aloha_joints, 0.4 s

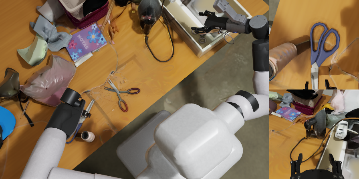R joints -25 41 59 -119 13 55 70, 365 -427 263, 77 30 -57, 38 -92 3, 70. L joints -102 38 130 -92 114 -54 28, 411 214 47, 0 0 -100, 91 41 0, 44. Camera 103 146 1241, 20 -16 -97, -63 -78 0
[-1.786, 0.669, 2.265, -1.597, 1.992, -0.940, 0.490, 0.63, -0.432, 0.721, 1.025, -2.074, 0.235, 0.955, 1.220, 1.00]

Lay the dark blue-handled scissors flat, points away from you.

[-1.766, 0.651, 2.252, -1.596, 1.980, -0.945, 0.468, 0.61, -0.432, 0.721, 1.025, -2.074, 0.235, 0.955, 1.220, 1.00]
